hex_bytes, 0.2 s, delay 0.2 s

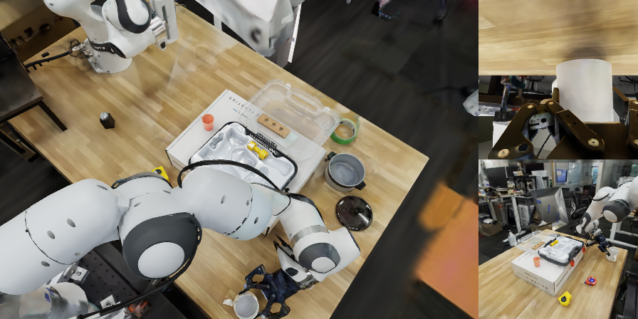R 30 949 28, -75 52 -41, 52 9 -85, 67. Camera 1001, 1 89 45, 100 -1 0

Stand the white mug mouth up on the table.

82B7FC8158047E7854B18
